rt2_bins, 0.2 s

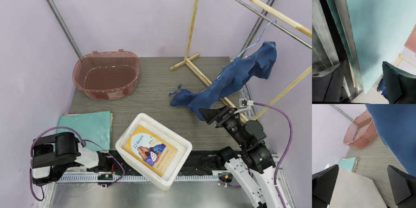R 163 -187 303, 87 49 -5, 30 -62 -72, 89. L 73 452 27, 77 -3 -64, 64 3 76, 61. Camera -171 22 956, 49 1 -87, -1 -100 -2

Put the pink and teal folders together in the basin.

0 128 128 128 128 128 128 0 129 128 128 128 126 128 78
